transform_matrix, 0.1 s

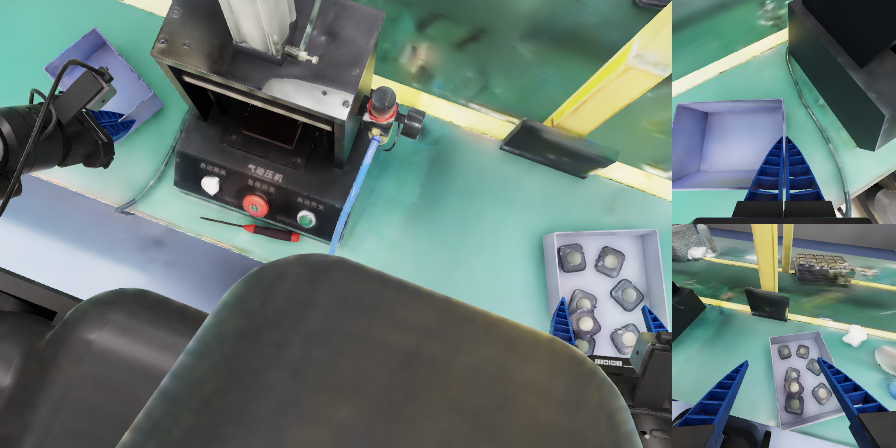R 246 -322 152, 80 20 -57, 25 -97 2, 102. L 282 420 45, 53 -27 -80, -46 -89 -1, 3. Camera 121 7 916, 14 5 -99, 35 -94 0
right matrix: 0.545 0.254 0.799 0.246 0.163 -0.967 0.197 -0.322 0.823 0.023 -0.568 0.152; gripper: 0.102
left matrix: 0.711 -0.463 0.529 0.282 -0.376 -0.886 -0.271 0.420 0.594 -0.006 -0.804 0.045; gripper: 0.003

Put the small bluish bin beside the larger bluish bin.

left matrix: 0.711 -0.463 0.528 0.281 -0.376 -0.886 -0.270 0.420 0.594 -0.006 -0.805 0.058; gripper: 0.000
